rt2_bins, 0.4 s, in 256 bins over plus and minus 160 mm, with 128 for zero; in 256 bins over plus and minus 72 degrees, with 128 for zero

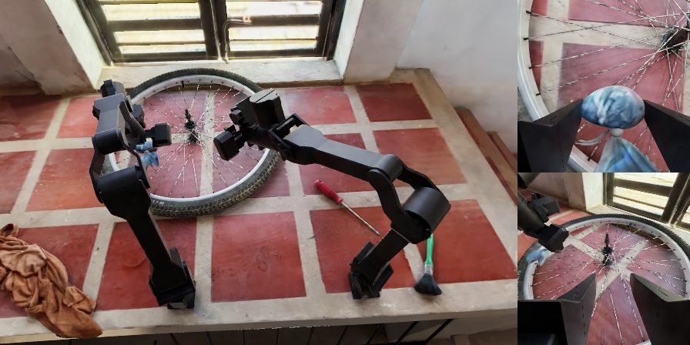R 361 88 238, 67 59 -44, 66 -75 0, 34. L 415 362 113, 36 3 -93, 8 -100 0, 56. Camera -195 47 804, 58 -3 -81, -5 -100 0

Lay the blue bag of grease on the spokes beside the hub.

0 128 128 128 128 128 128 154 171 57 130 128 125 99 104
